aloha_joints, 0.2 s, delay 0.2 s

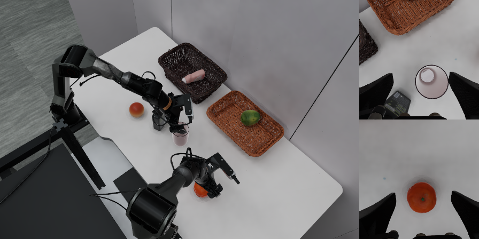R joints 17 77 -29 -22 30 42, 240 -269 92, 32 -5 -95, -9 -100 2, 99. L joints -51 110 -78 13 38 -26, 316 -36 136, 37 -24 -90, -56 -83 0, 99. Camera -82 -496 1119, 34 40 -85, 76 -65 0
[-0.884, 1.925, -1.366, 0.234, 0.660, -0.462, 0.99, 0.303, 1.345, -0.506, -0.390, 0.529, 0.728, 0.99]

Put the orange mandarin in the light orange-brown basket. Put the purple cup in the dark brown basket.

[-0.924, 1.932, -1.350, 0.273, 0.648, -0.521, 1.00, 0.309, 1.310, -0.461, -0.397, 0.512, 0.743, 1.00]
